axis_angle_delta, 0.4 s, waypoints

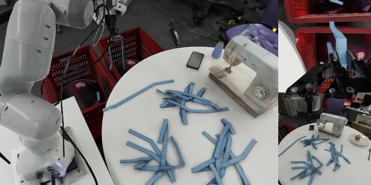R 495 513 158, -1 0 -100, 0 100 0, 20. Camera 144 -432 843, 31 55 -77, 87 -49 0

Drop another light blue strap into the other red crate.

position: 11.1 5.5 -2.4; rotation: 0.38 -0.66 0.65 26.2; gripper: 0.0
